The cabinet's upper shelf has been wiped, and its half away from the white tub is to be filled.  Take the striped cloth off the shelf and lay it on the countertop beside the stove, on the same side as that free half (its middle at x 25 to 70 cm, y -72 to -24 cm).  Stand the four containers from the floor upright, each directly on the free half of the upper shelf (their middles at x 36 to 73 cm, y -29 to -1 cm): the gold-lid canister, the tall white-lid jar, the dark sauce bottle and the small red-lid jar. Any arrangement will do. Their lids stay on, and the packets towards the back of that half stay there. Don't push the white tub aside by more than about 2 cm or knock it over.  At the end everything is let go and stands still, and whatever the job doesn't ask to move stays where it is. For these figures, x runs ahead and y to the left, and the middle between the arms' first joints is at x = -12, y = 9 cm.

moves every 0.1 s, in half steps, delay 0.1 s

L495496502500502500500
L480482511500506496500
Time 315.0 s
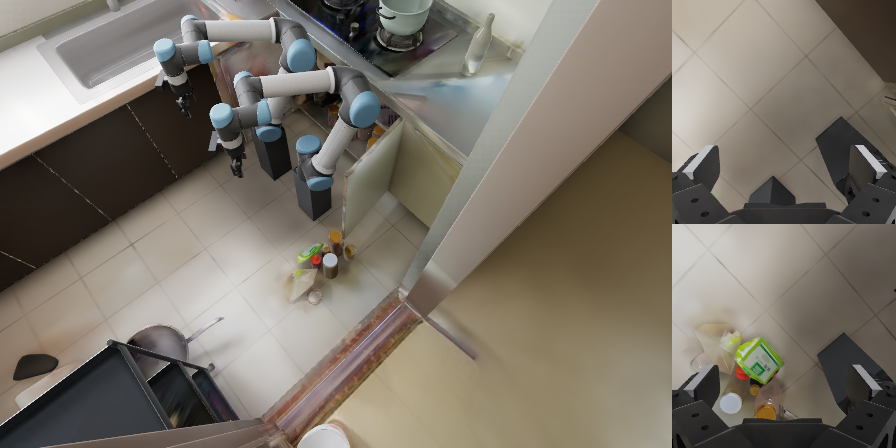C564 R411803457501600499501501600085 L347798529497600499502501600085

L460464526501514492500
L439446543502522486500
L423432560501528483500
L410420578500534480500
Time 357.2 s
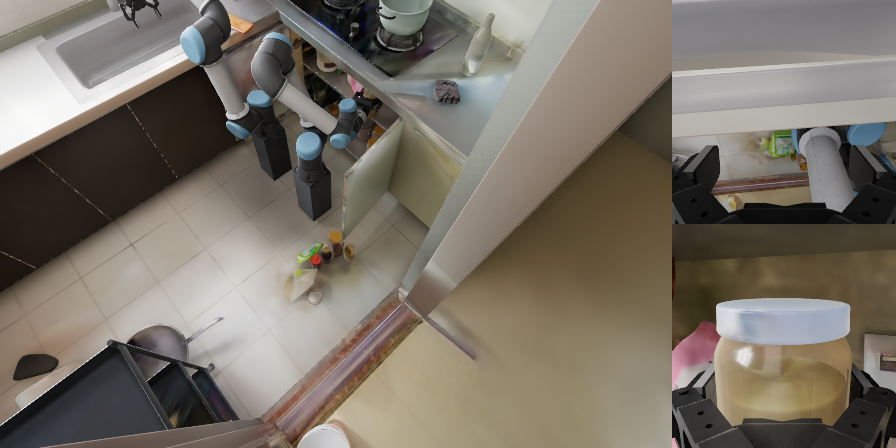C564 R554830592549497587587500451077 L307754604534589469576493564085

R608508465502542501490
R602512462500540500490
R592516460497538501490
R583520461497536501490
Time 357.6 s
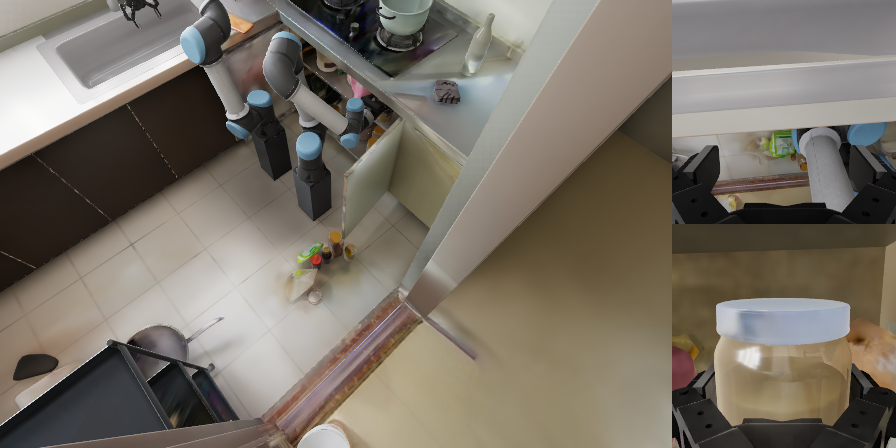C564 R572832585570497571572501430077 L307754604534589469576493564085

R571522464497534501490
R560520468497528501490
R547516473496524500490
R536512479497516501490
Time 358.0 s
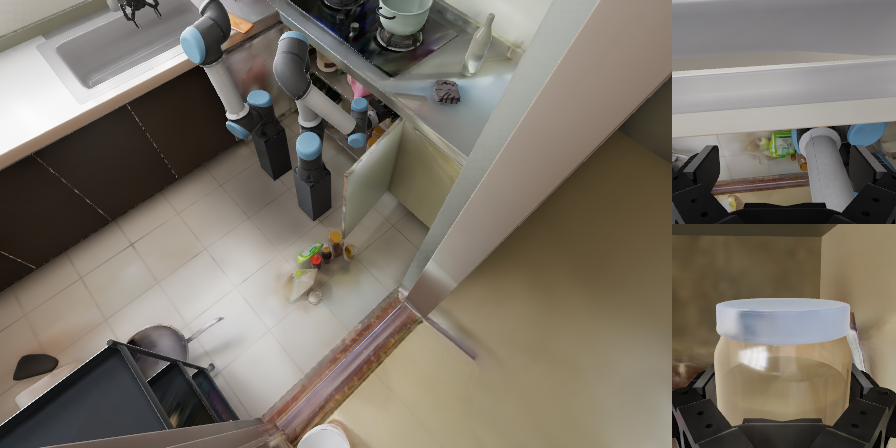C564 R584836579582499557557501418077 L307754604534589469576493564085

R521506487497510501490
R511500494
R504496500
R504496502
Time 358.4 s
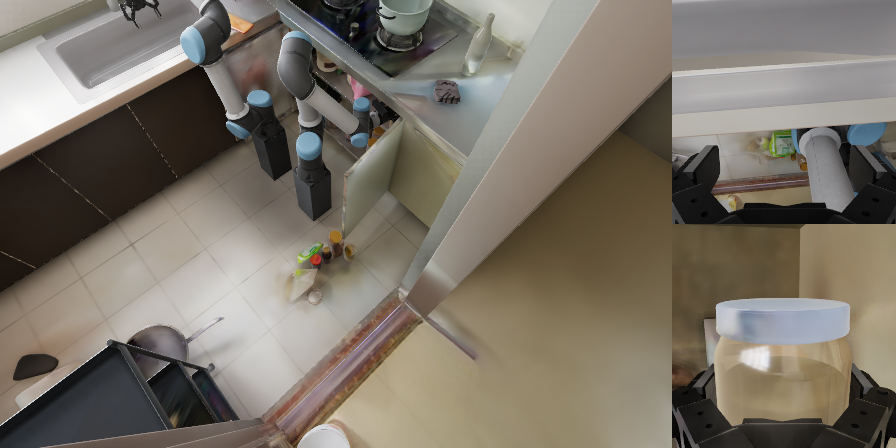C564 R586838577585501553553500415077 L307754604534589469576493564085

R504496502
R504496500
hold
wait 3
R500500500500500500514
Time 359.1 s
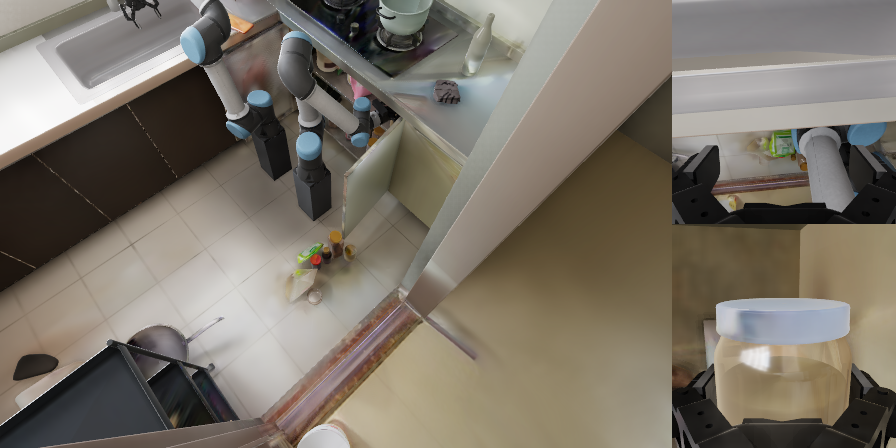C564 R586837578585500553553500415077 L307754604534589469576493564085

R500500500500500500508
R500500500500500500508
hold
hold
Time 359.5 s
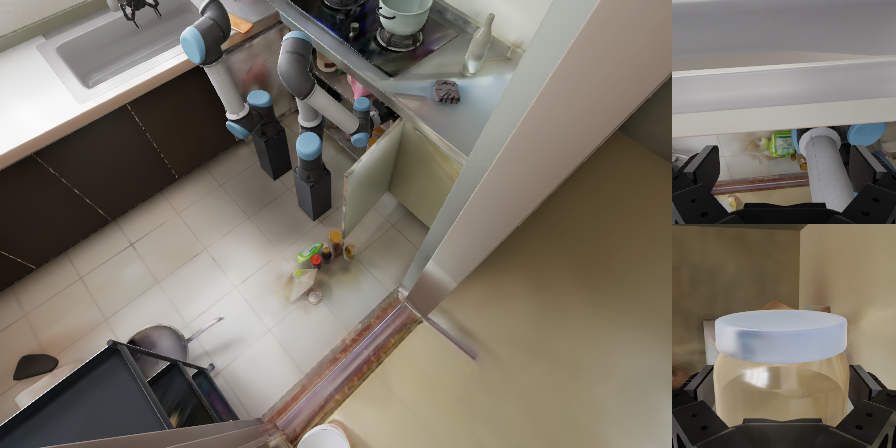C564 R586837578585500553553500415085 L307754604534589469576493564085

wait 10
R498502499
R493502497501496503500
R484502491504492506500
R477502488507488510500
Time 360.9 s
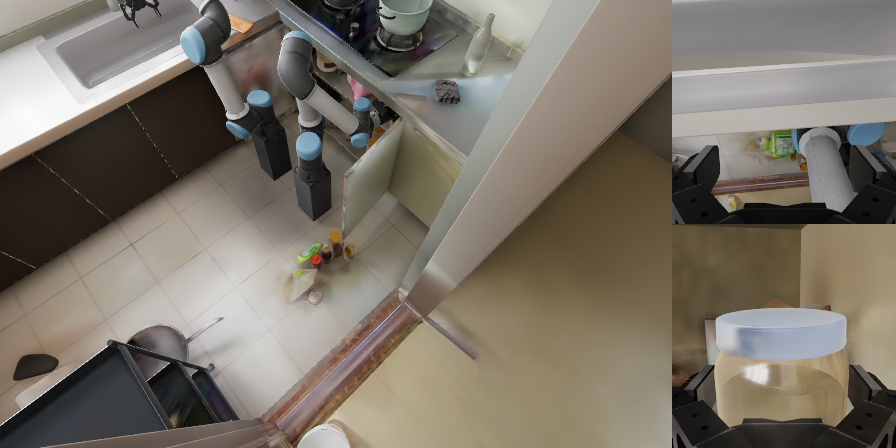C564 R585837577583501555555501417085 L307754604534589469576493564085

R468504483509486510500
R460502482510484513500
R451500482513480515500
R444496484516478518500
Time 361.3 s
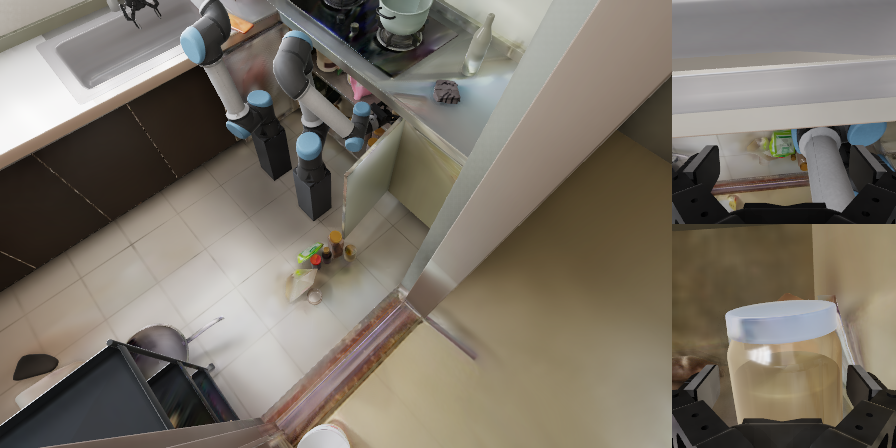C564 R579838574577504564563511423085 L307754604534589469576493564085

R438494486519478517500
R433490488519478517500
R432486491519478515500
R431482493520478513500
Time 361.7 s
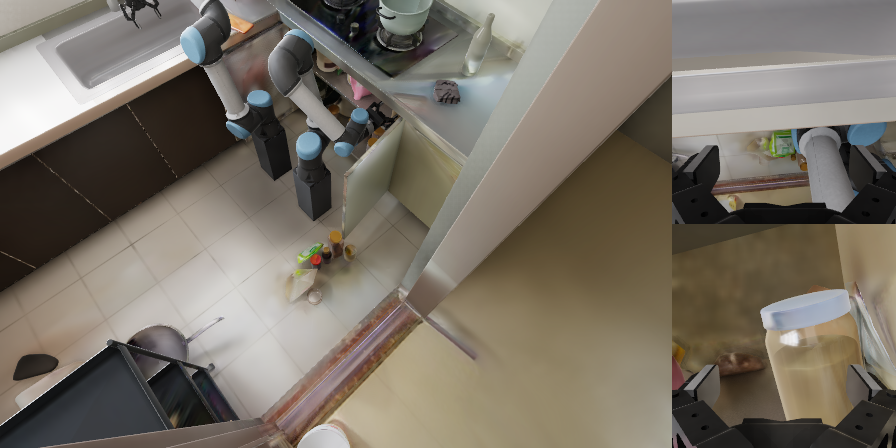C564 R567836572566503575571527435085 L307754604534589469576493564085

R434480497518480513500
R439480499519482511500
R447478501516484509500
R456480500515488507500
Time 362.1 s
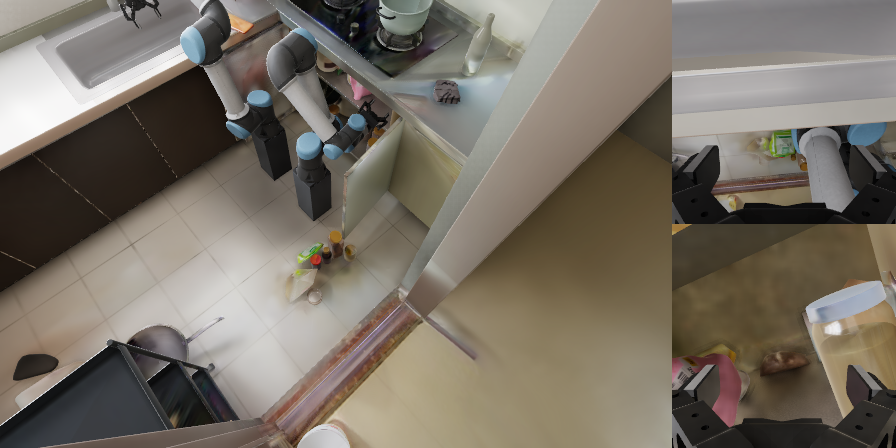C564 R556832571557498582576539448085 L307754604534589469576493564085

R465486500511490505500
R478492499507494503500
R489498500
hold
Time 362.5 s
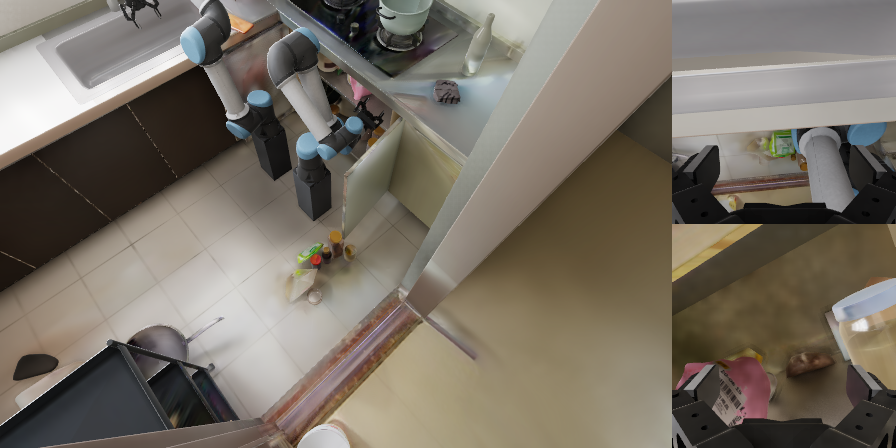C564 R551830571553495585578543454085 L307754604534589469576493564085

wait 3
R501494498497498497500
R501480487489492486500
R498462475476484476500
R489450460459478469500
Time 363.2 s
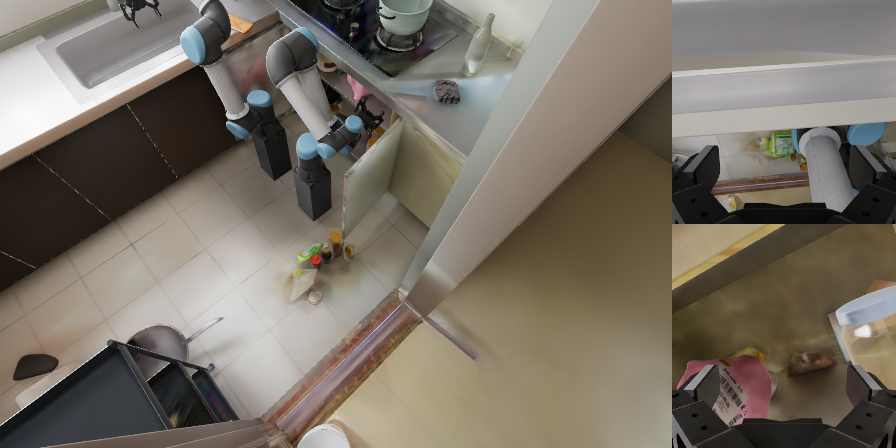C564 R551827569549497587582534455085 L307754604534589469576493564085

R481448450444474468500
R473454438430472471500
R466464428419476479500
R462472419413484489500
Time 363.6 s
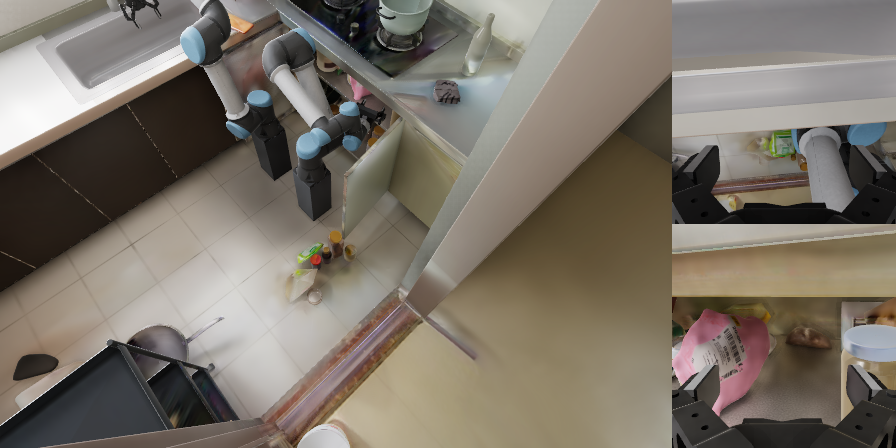C564 R546819559535526590593501463085 L307754604534589469576493564085

R461476415412494496500
R464476418420500502500
R470476430436504502500
R481482454459506504500
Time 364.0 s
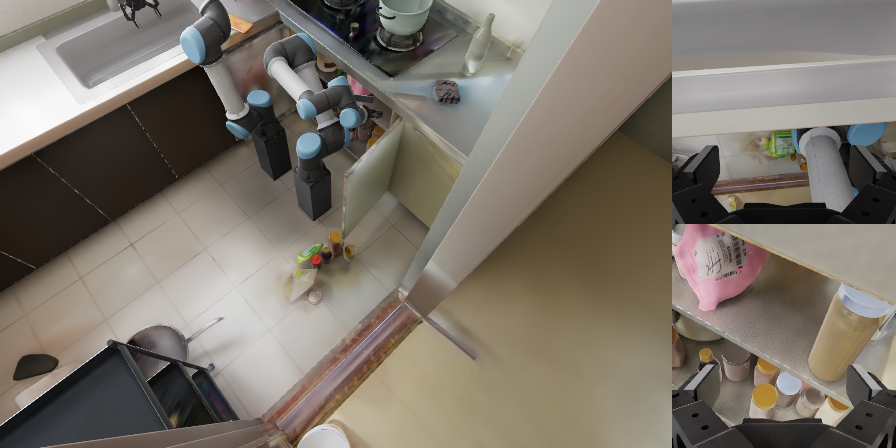C564 R540815544534567566594483469085 L307754604534589469576493564085

R492490479482504501500
R498496495
hold
hold
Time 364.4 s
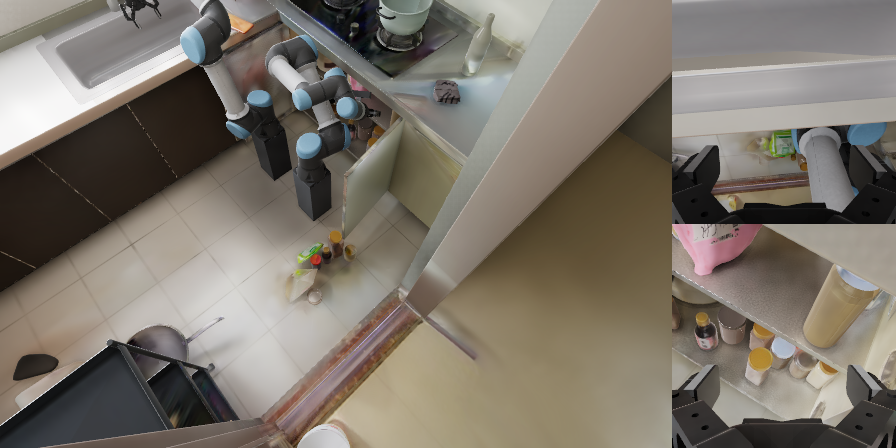C564 R538814541534572560593482469085 L307754604534589469576493564085

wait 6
R505484480490494498500
R518448425469478491500
R539404349445460482500
R562374282427446478500
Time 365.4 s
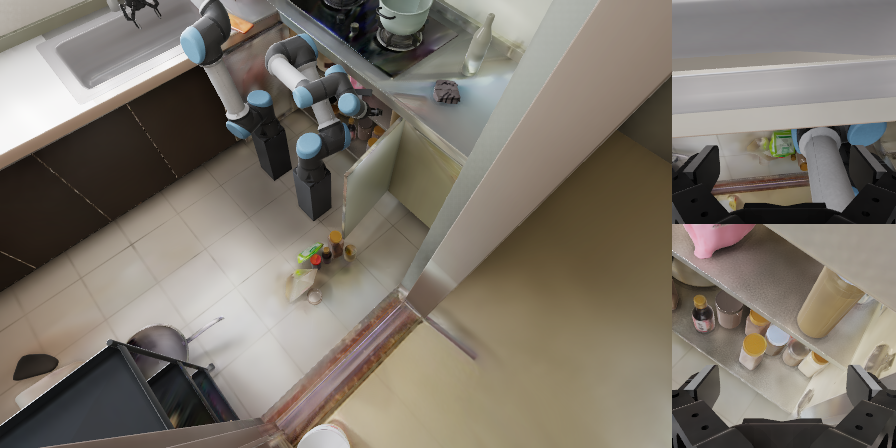C564 R541805529532580551595472484085 L307754604534589469576493564085

R580368253423444481500
R581384269429450488500
R559422338452466494500
R529466425477484497500
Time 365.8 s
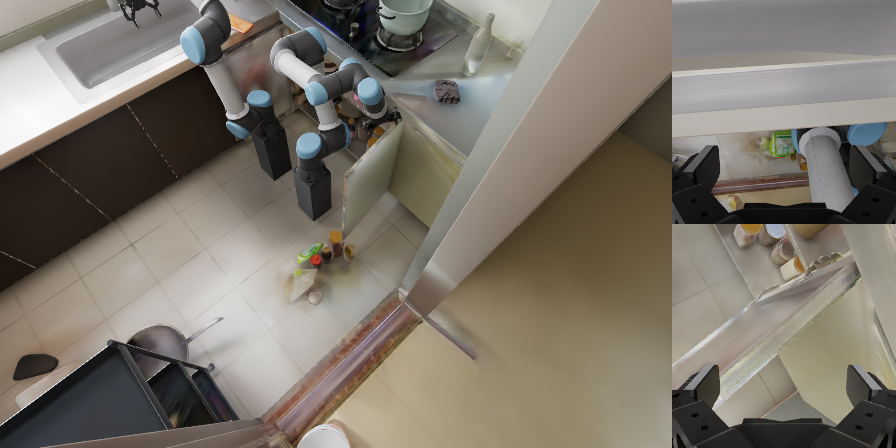C564 R555783489529593521590466528085 L307754604534589469576493564085

R508494482
hold
hold
hold
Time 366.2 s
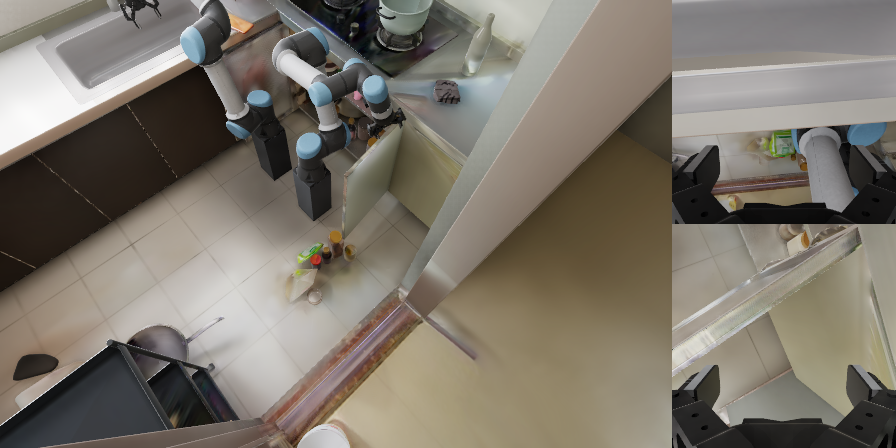C564 R556782486529594520589466531085 L307754604534589469576493564085

R504530462505508504500
R505600375515532515500
R484698276529560528500
R480660329523548521500
R442700325529556524500
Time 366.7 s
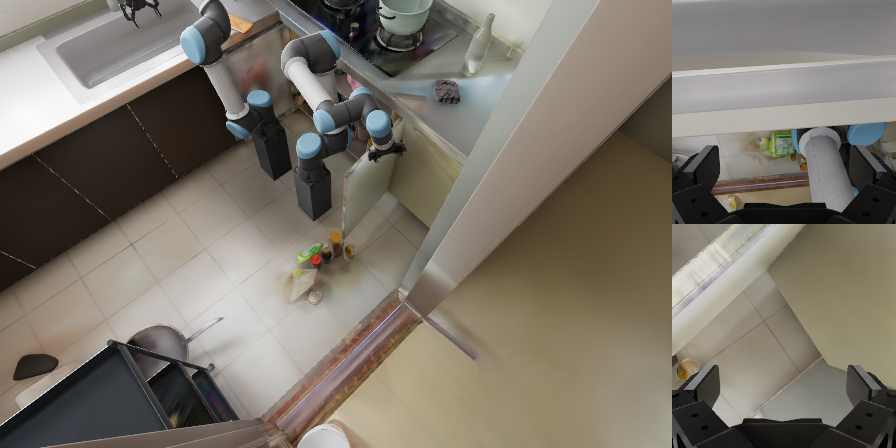C564 R554808457523594525597476501085 L307754604534589469576493564085

R405732335532564525500
R413704361530556522500
R414664418524544515500
R436614456517530510500
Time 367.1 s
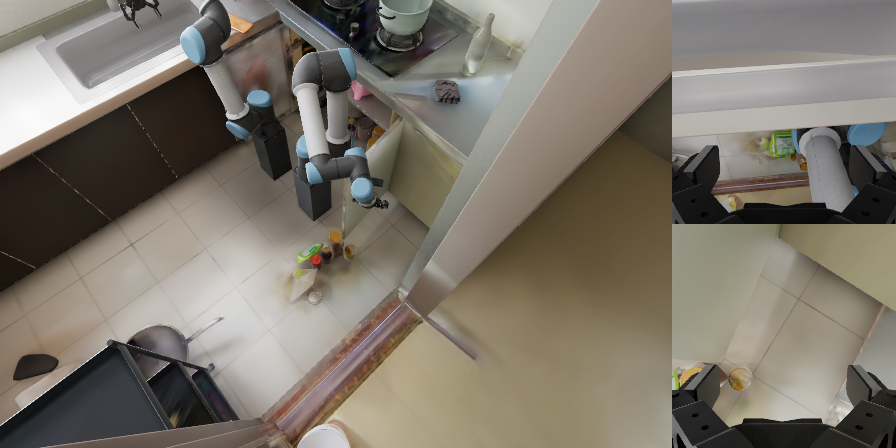C564 R541839435521592532595489469085 L307754604534589469576493564085

R446594465514524508500
R485522493503506503500
hold
hold
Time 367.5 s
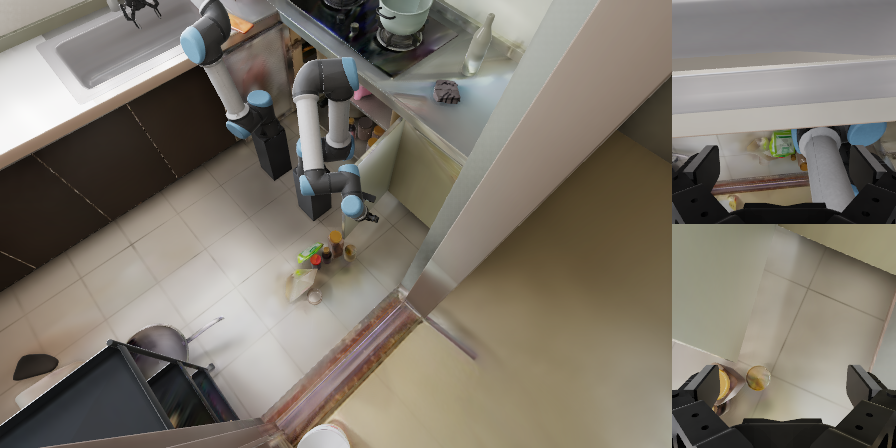C564 R534851430521591536591495459085 L307754604534589469576493564085

hold
hold
R492516494503504499500
R472558474506512496500
R440614453513526495500
